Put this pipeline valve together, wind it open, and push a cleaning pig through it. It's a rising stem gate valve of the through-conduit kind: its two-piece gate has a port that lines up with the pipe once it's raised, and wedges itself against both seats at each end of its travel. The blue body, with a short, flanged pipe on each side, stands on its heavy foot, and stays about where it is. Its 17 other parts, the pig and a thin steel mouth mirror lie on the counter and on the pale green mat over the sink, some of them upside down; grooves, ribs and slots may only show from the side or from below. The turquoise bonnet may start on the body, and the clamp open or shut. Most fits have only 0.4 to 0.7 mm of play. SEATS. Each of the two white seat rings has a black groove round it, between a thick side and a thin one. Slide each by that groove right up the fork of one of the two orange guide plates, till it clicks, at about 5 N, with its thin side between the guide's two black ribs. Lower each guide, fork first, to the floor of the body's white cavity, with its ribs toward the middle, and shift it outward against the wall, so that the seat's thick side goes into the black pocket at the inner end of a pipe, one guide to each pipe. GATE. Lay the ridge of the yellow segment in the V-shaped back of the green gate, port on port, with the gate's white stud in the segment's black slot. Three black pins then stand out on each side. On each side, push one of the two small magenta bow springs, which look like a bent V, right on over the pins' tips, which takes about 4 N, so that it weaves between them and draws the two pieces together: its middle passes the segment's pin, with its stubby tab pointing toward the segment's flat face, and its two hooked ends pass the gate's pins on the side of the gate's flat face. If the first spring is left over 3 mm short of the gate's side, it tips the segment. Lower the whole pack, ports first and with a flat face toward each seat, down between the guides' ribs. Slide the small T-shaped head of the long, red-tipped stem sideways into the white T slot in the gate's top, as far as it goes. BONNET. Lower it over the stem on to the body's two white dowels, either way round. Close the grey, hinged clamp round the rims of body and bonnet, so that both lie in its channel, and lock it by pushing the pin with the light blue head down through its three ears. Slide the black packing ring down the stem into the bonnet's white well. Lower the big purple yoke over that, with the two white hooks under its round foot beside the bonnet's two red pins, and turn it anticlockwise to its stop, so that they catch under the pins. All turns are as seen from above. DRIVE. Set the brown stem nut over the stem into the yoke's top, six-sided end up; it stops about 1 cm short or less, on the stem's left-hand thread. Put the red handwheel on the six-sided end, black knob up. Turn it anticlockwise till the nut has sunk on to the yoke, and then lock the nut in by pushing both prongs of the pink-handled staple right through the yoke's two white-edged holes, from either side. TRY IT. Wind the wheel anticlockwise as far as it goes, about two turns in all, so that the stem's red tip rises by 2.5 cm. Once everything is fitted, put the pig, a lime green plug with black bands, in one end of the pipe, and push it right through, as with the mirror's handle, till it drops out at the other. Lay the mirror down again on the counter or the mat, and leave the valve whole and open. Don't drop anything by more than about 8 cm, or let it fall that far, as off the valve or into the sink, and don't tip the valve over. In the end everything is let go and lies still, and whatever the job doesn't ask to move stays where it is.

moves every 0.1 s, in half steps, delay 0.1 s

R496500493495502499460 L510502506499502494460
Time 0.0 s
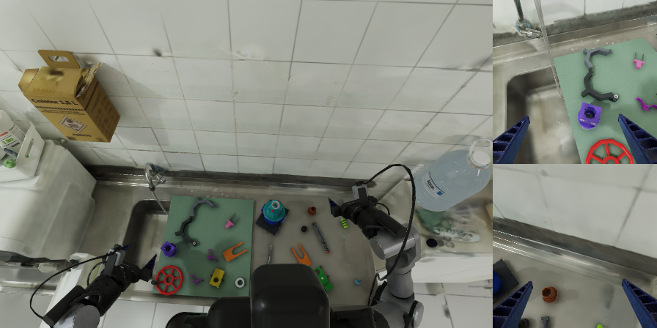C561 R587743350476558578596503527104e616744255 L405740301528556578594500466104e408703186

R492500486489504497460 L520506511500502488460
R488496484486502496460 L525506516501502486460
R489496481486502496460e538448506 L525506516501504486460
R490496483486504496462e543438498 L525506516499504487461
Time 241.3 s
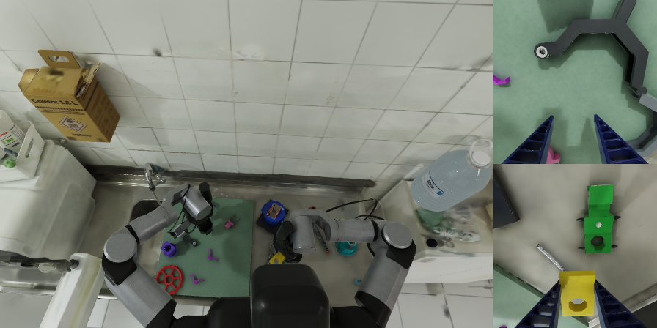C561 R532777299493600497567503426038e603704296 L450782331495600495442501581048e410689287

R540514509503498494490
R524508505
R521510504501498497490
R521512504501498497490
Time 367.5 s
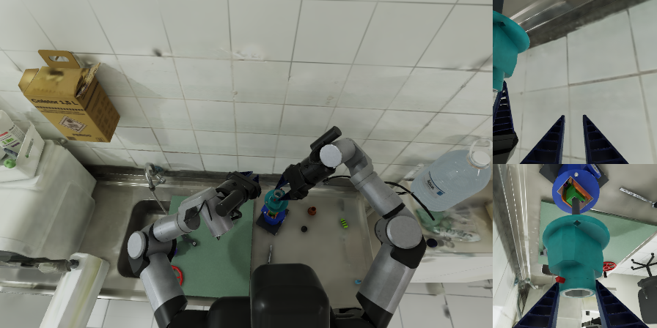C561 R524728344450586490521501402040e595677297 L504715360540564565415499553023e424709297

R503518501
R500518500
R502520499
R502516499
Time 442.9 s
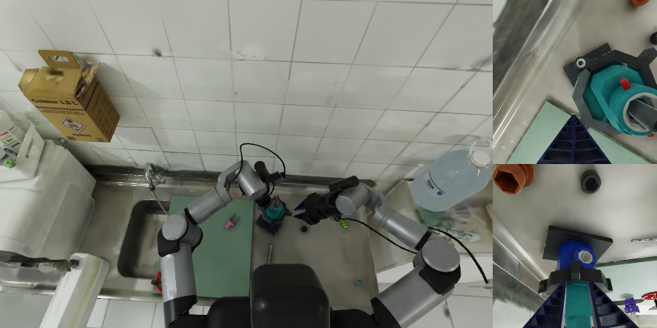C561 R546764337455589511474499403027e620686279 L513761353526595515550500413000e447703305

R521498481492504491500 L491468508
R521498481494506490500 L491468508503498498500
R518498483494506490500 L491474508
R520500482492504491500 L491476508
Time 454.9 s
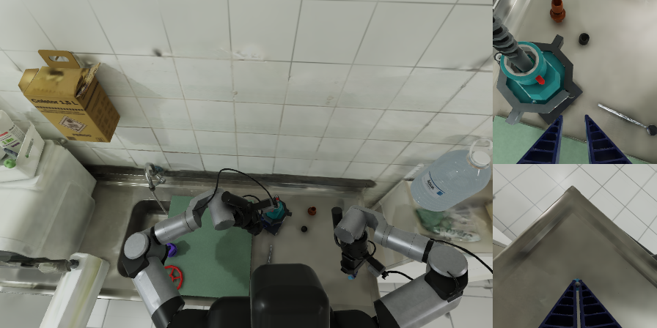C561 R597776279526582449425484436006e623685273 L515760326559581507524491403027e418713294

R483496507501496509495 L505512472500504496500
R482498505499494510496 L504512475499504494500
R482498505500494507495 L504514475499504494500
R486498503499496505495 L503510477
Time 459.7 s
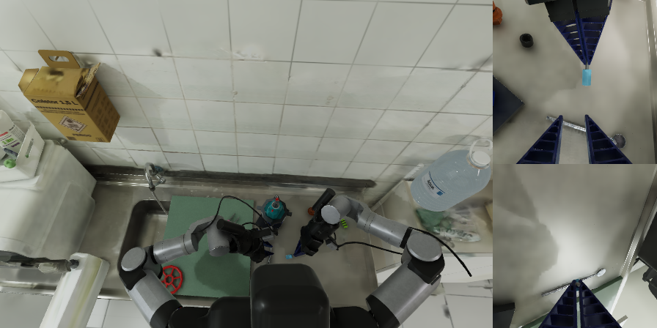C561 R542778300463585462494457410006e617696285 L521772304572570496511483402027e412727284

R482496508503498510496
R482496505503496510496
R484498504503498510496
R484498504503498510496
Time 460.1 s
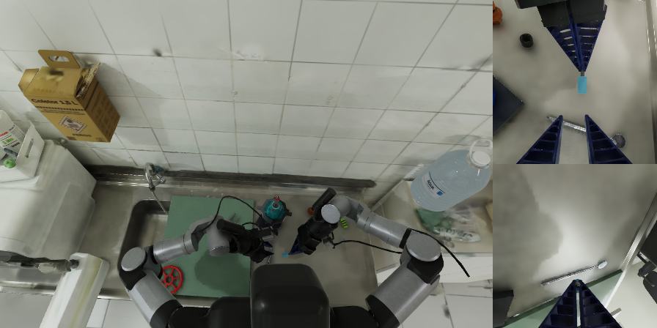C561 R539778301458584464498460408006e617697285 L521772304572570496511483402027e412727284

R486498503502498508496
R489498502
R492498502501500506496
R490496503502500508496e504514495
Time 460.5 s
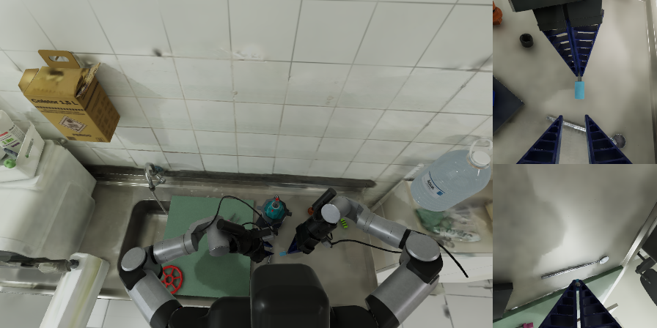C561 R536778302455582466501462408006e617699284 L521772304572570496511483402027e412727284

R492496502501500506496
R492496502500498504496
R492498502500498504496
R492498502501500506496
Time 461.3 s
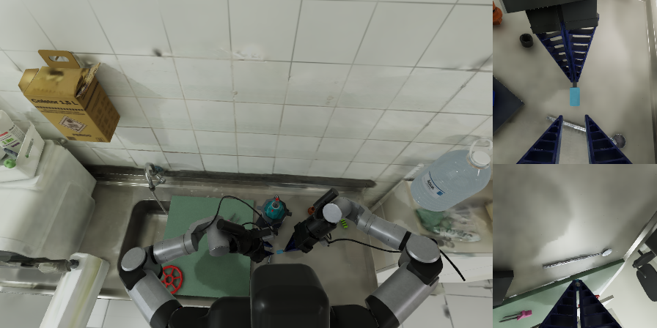C561 R534777304449580468504465407006e618701284 L521772304572570496511483402027e412727284

R492496502501500506496
R492498502501500506496
R492498502501498506496
R496498500
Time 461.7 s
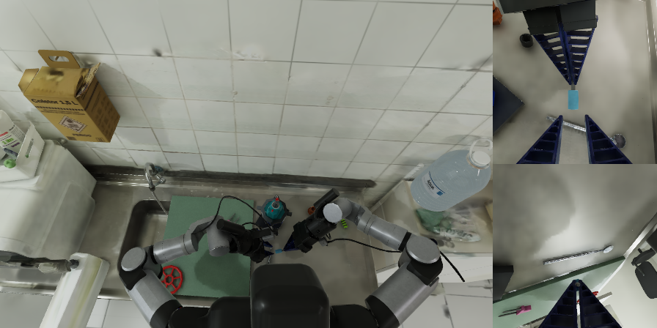C561 R533776305446578468506466406006e618702283 L521772304572570496511483402027e412727284

R496498498
hold
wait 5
L505504501
L510510501
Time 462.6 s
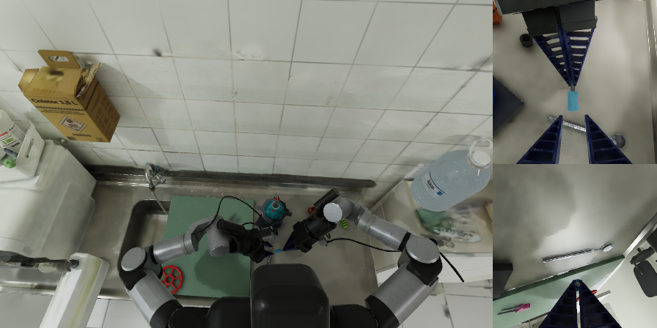C561 R532776304446578468507466406006e618702283 L522772304572569496511483402027e412727284

L510512501
L508510502
L508510502
L506508503
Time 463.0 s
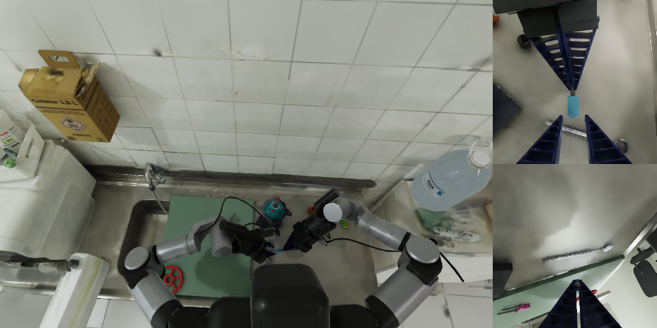C561 R532776304446578468507466406006e618702283 L524774304572569496511483402027e414729285

L505506501
L505506501
L505506501
L505506501
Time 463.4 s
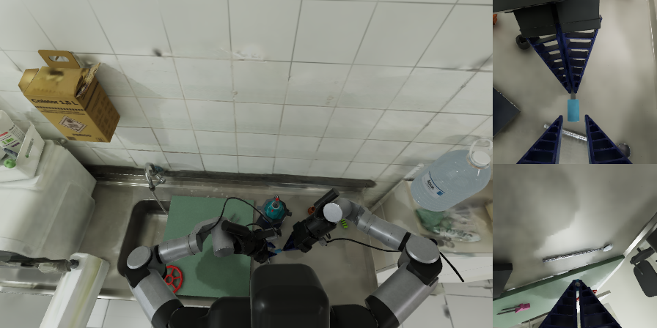C561 R532776304446578468507466406006e618702283 L525775304572569496511483402027e415730285

L505506501
L505504501
L504504502
L504504502
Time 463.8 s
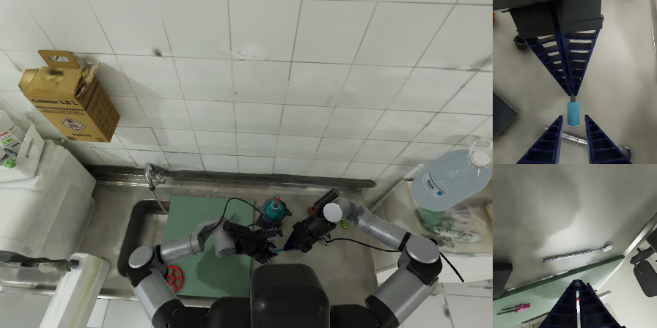C561 R532776304446578468507466406006e618702283 L526776304572569496511483402027e416731285

L504506502
L505506501
L505506501
L504504500
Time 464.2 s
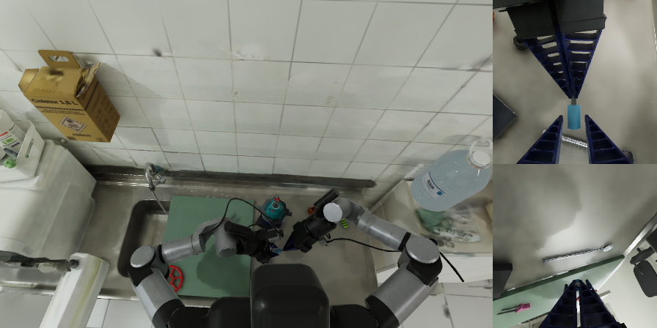C561 R532776304446578468507466406006e618702283 L527777304572569496511483402027e417731285

L503504501
hold
hold
L499500503500500500472
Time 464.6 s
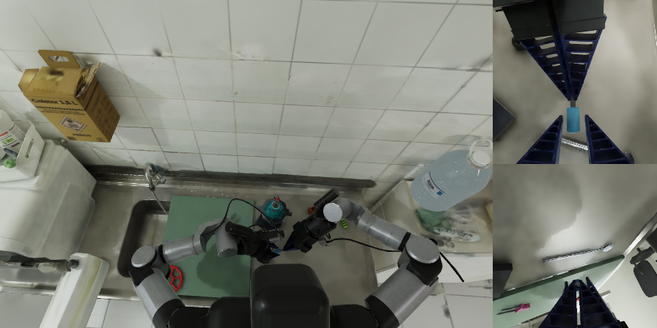C561 R532776304446578468507466406006e618702283 L528778304572569496511483402027e417732286

L499500503500500500472
L501500502500500500485
L501500502500500500487
L501500502500500500487
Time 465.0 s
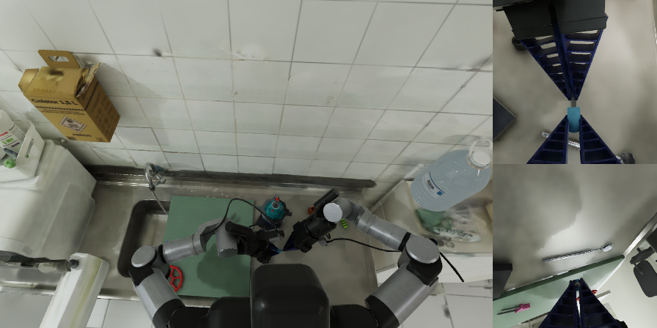C561 R532776304446578468507466406006e618702283 L528778304572570496511483402014e417732286

L500500500500500500487
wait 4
R500500500500500500514
R500500500500500500510
R501500502500500500507
hold
hold
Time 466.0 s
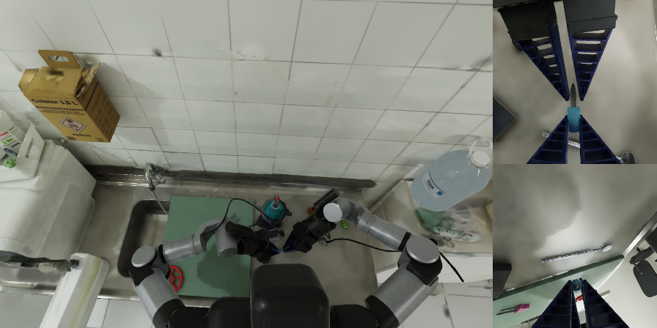C561 R532776304446578468507466406015e618702283 L528778304572570496511483402014e417732286

hold
R507488505
R515478510
R524466518
R527460519
R518476515
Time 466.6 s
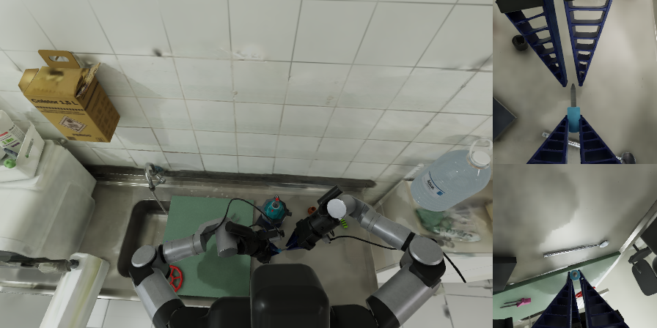C561 R536770306446578467507466406015e619700282 L528778304572570496511483402014e417732286

R506494506
hold
hold
R506506503502504496525 L488498503
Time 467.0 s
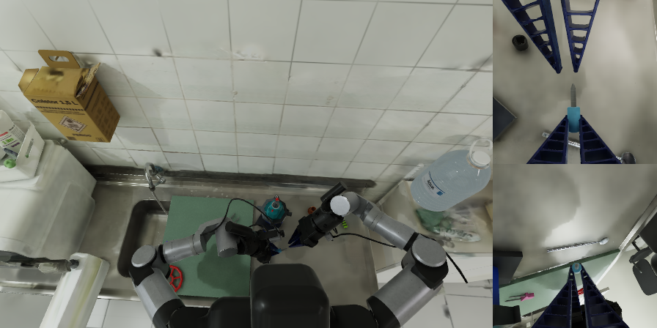C561 R537769307446578468507466406015e619698282 L528778304572570496511483402014e417731285

R513510506505508493525 L476494502
R517514506504510491514 L471492505
R515514505504508491500 L472492504
R515514505504508491500 L471494505
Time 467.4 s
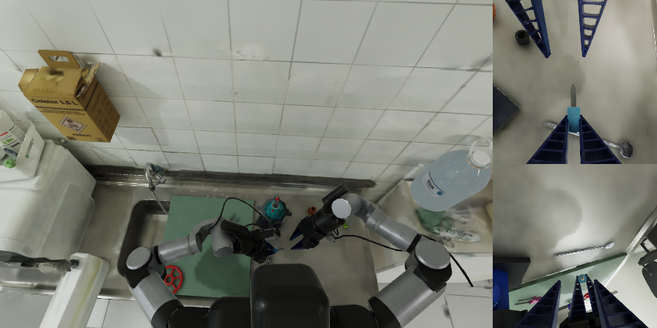C561 R540772309448581473499469405040e621697280 L523777304572570496511483402014e413729284

R515512505505508493500 L472494504
R519512510505510493500 L474492508498496501490
R524510514504512491500 L476488511494494501490
R525510516506512490500 L475488512492494502490
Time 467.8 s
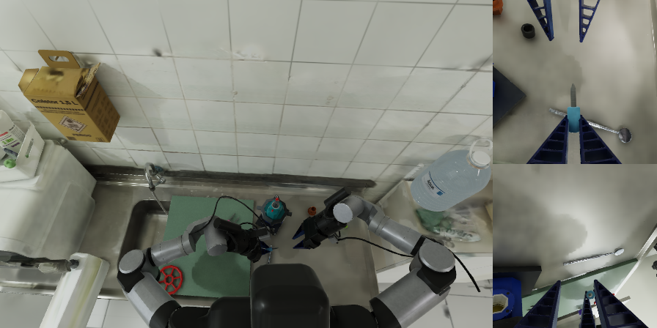C561 R543774311452585480490472405040e622695278 L518775305572570495513481403014e410727281

R523508517507510492500 L475488517494494501490
R521508513505508493500 L477490516494494501490
R522508515507510492500 L484492512492492502490
R523506517508512493500 L490494510490490503490
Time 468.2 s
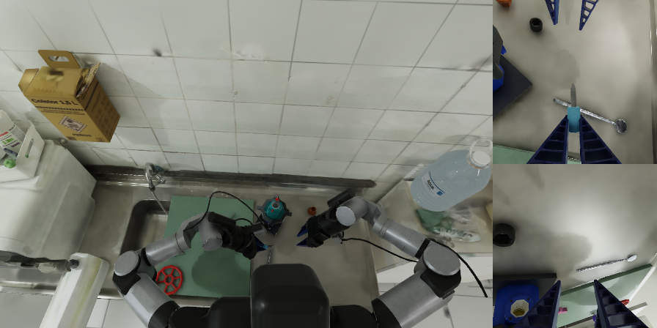C561 R548775314455589487482477404040e624693275 L513773307571570494517475405014e408725281

R523506517508512493500 L493494511490490503490
R524508518508510493500 L493494511489490502490e502504499
R523506517506510494500 L492494509489490502490e502504499
R515504510504508495500 L496496505494494501490
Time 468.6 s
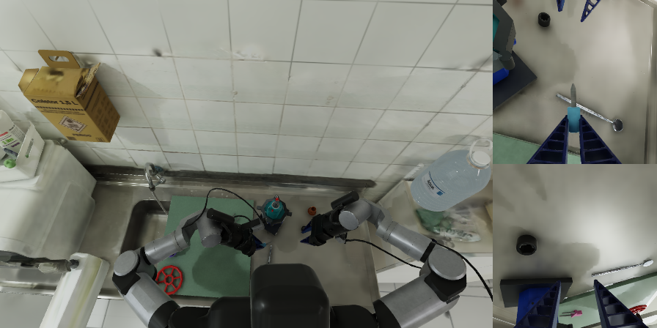C561 R552776318459591495473483405040e625691273 L512772309570571494524468408014e408724281

R513506511504506495500 L496498505494494501490
R517508518506508494500 L495494507489492502490
R522508522508512493500 L493494511489490502490
R521508520509512495500 L494494513489488502490
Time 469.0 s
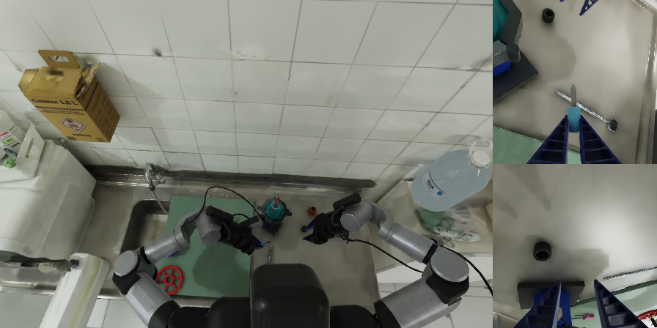C561 R556778321462592501466488407040e626690271 L511771309570571493529462412014e408724282

R520508519509510495500 L493494508489490502490
R517512518509512495500 L493492511489490502490
R515516519509512495500 L493492511488488503490
R514518517509512495500 L491494512486488503490
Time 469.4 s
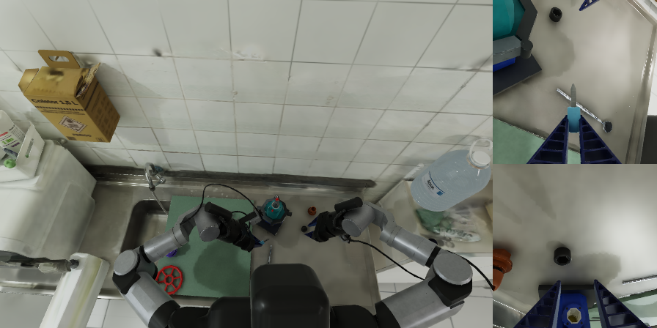C561 R559780326466593511458495409040e626690270 L510770310570571492536455418014e409723282

R514518520510512494500 L491494512486488503490
R508512509505506497500 L494494510492492502490
R503504501 L495490512488488503490
L492486518477478504490
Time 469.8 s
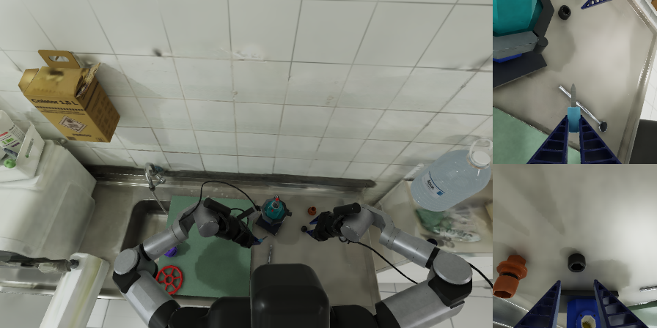C561 R561782328468593516454500411040e627690269 L509769312569572490543448426014e409722284

L491484524472476504490
L491486521472476504490
L492486523475476505490
L494486522475476505490
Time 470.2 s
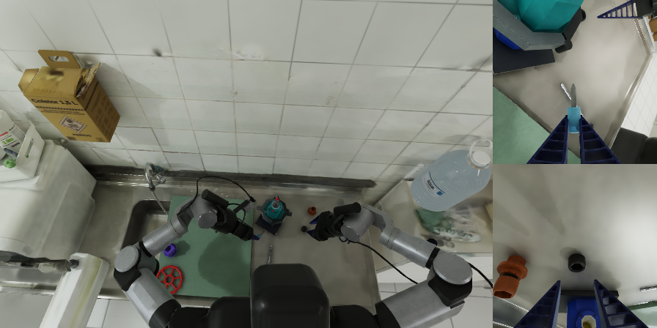C561 R561782328468593516454500411040e627690269 L507766316568572488557437447014e411720286

L494486522472476504490
L494488522472476504490e513502511
L494486526472474504490e513502511
L497484527474474503490
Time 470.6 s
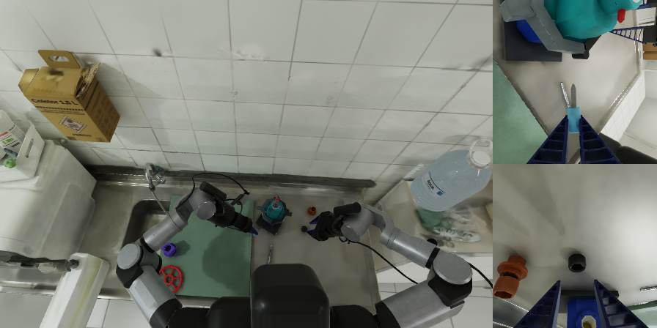C561 R561782328468593516454500411040e627690269 L506763320568571485567431473014e413719288

L497484527474474503490
L499484526474476503490
L499486526474476503490
L501486525473474502490
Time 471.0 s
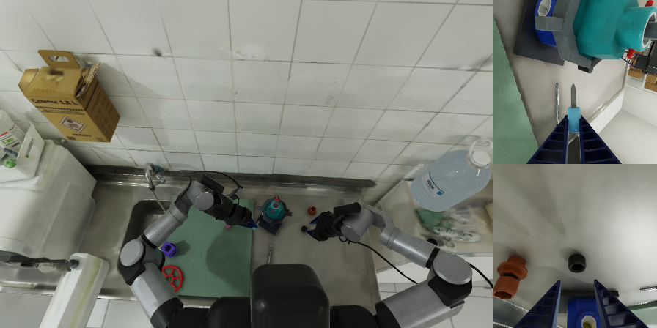C561 R561782328468593516454500411040e627690269 L505760325570570484571429499014e415718290

L501488525471474503490
L501488525472476504490
L502486527474476503490
L503486526473474502490
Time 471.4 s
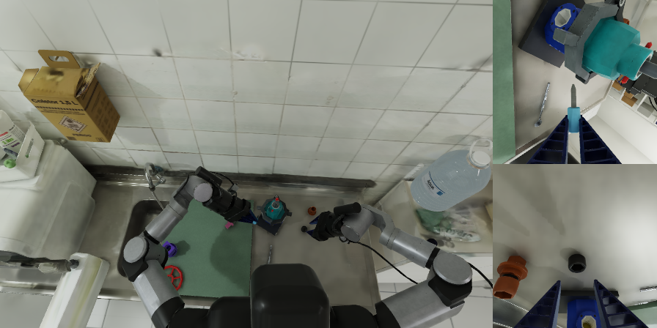C561 R561782328468593516454500411040e627690269 L506757330571568483570434526014e418717293

L504488528473474502490
L506490527473476502490
L506488527473476502490
L506488527473474502490
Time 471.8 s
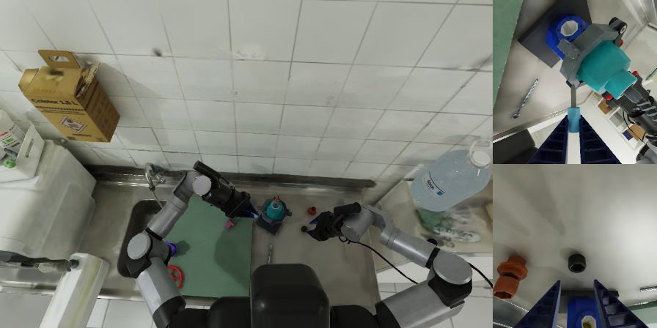C561 R561782328468593516454500411040e627690269 L507755335574566483563442552014e421715295

L508490526475474501490
L510490526474474499490
L510490526474474499490
L510490526474476499490
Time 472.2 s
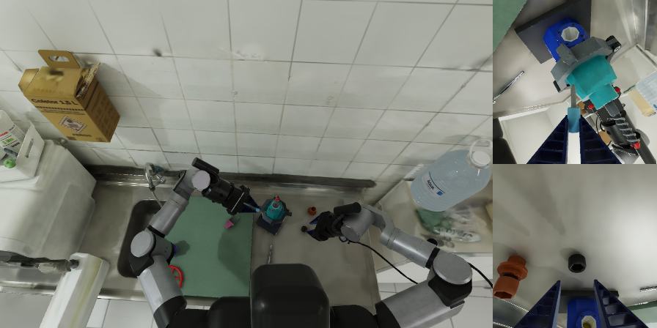C561 R561782328468593516454500411040e627690269 L509752340577562485551455573014e423715296

L512492525473476497490
L512494525473474497490
L513496527473474497490
L514494524473476497490
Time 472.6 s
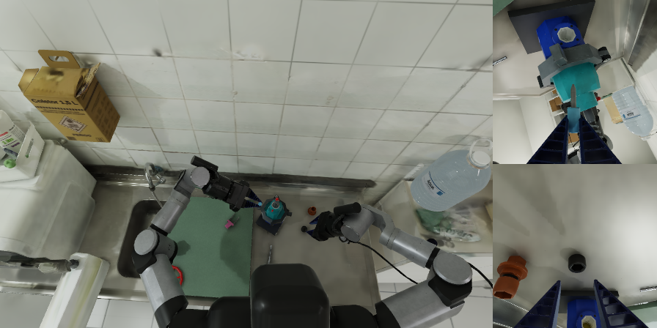C561 R561782328468593516454500411040e627690269 L511751345581558487535470589014e425715297

L516496523473476497490
L517496522473476497490
L519500521472476495490
L519500521474476494490e509520499
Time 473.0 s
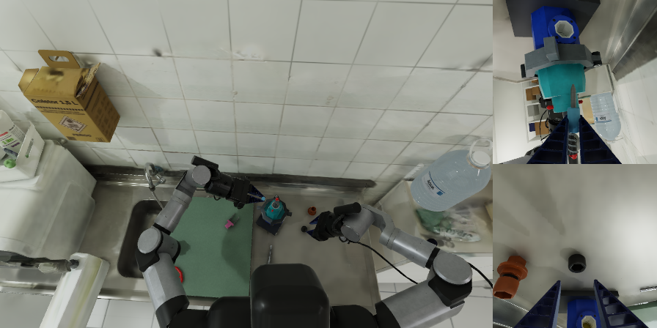C561 R561782328468593516454500411040e627690269 L515750350584553491518489598013e428716298

L520504519484484496490e515518503
L522504518494494497490
L522504518497496499490
L520502514497496499490
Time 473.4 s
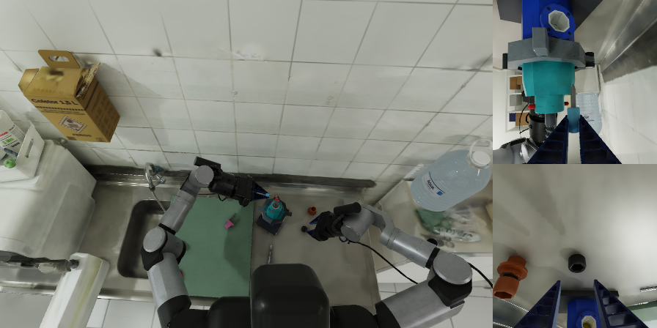C561 R561782328468593516454500411040e627690269 L519751353586551493510497599013e432718299

L517502513
L514502513497498499490
L513502511
L512504509498498501490
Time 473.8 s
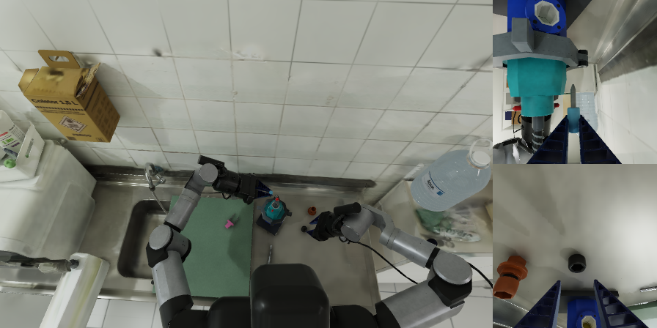C561 R561782328468593516454500411040e627690269 L522751356586550493509499600013e435718301

L513504506
L510506506
L510506506
L509506504
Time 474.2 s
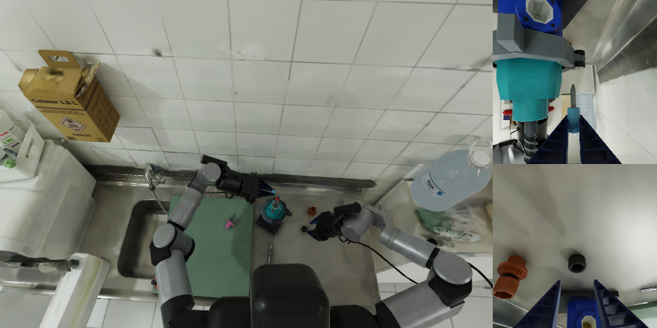C561 R561782328468593516454500411040e627690269 L525752357586551493508499600013e438718301

L509504504
L507504505
L506502503
L505504501
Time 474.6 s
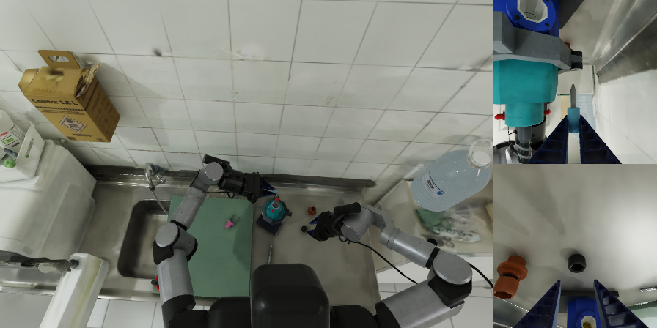C561 R561782328468593516454500411040e627690269 L526753357586550493508499600013e440718302

L506504503
L506504503
L506504503
L506504503
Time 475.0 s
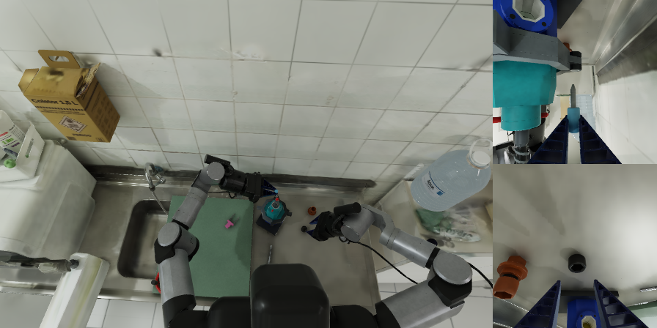C561 R561782328468593516454500411040e627690269 L528754358586551493508499600013e442718302

L506502503
L506502503
L505504501
L505504501
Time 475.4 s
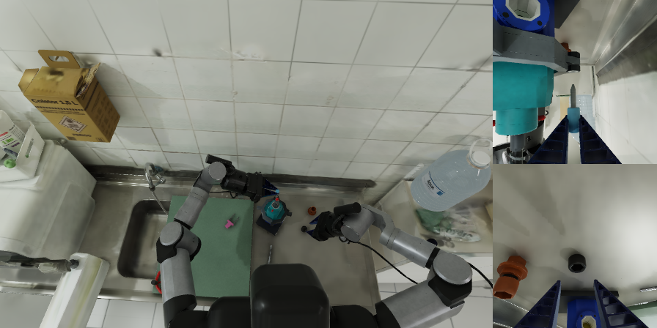C561 R561782328468593516454500411040e627690269 L529754358586551493508499600013e443718303

L504504502
hold
hold
hold
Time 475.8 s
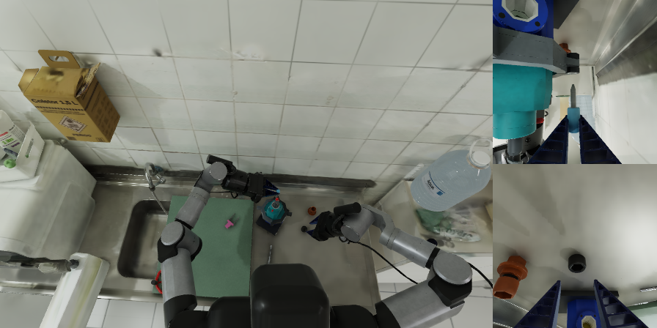C561 R561782328468593516454500411040e627690269 L529755358586551493508499600013e444718303

hold
L500504500
L500508500
L497510499
L497510499
L498510501
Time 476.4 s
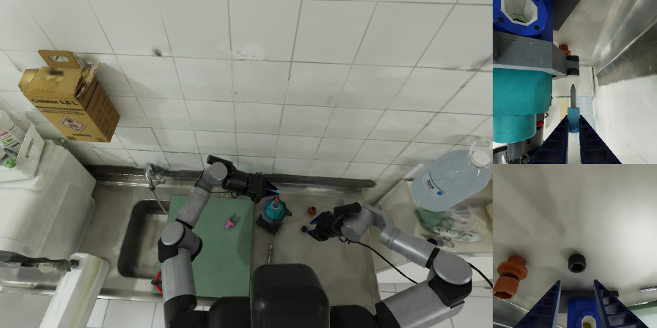C561 R561782328468593516454500411040e627690269 L529756358586551493508499600013e444719303

L498508501499498498490
L497510499
L497508499
L498504501
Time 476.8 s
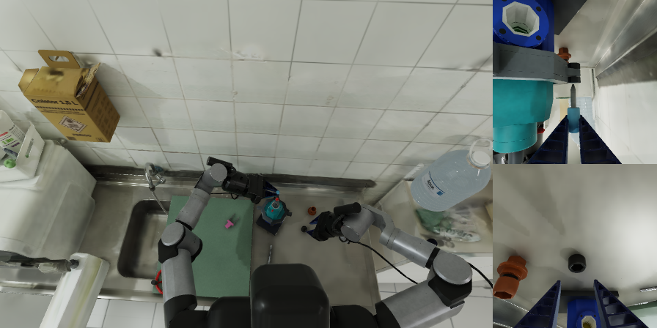C561 R561782328468593516454500411040e627690269 L529757358586550494508499600013e444720302

L498506501
L498508501
L498508501
L500508500
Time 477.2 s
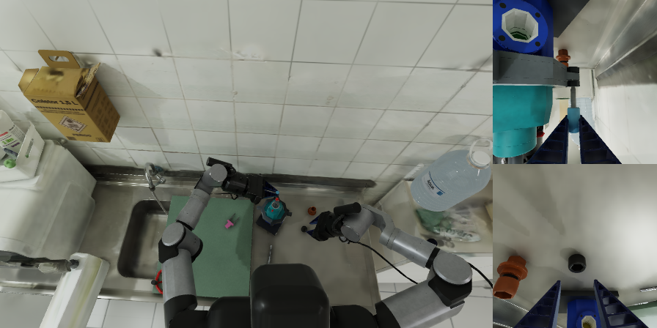C561 R561782328468593516454500411040e627690269 L529759358586550494507499600013e444720302

L500508500
L500508500
L498506501
L498504501
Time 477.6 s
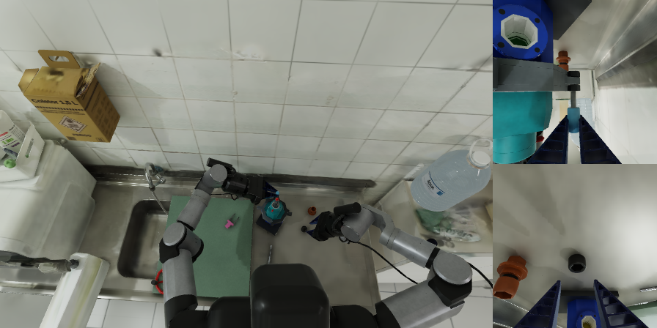C561 R561782328468593516454500411040e627690269 L529760358586550494508499600013e445721302

hold
hold
hold
L500504500
L500508500
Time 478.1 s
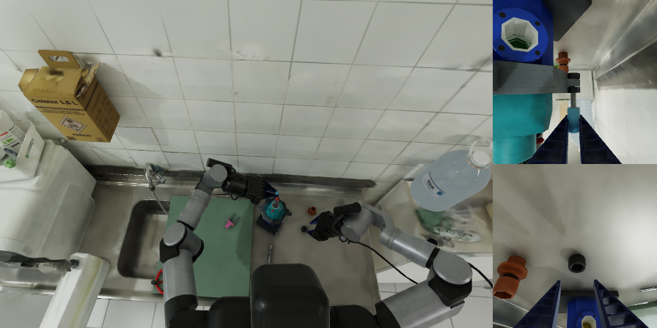C561 R561782328468593516454500411040e627690269 L529760358586550494508499600013e445721302

L500508500
L500508500
L500506500
L500506500
